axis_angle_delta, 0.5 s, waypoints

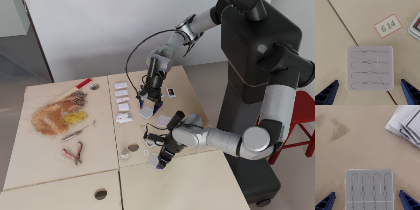R 420 -142 22, 31 27 -91, 64 -77 -1, 85. L 419 181 28, 35 -22 -91, -52 -85 0, 85. Camera 562 807 1014, -15 -70 -70, -98 21 0

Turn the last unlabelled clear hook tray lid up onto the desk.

right position: -0.5 1.9 3.7; rotation: 0.90 0.29 -0.32 15.9; gripper: 8.6
left position: 0.0 0.1 -1.5; rotation: 0.08 -1.00 0.00 0.3; gripper: 5.4
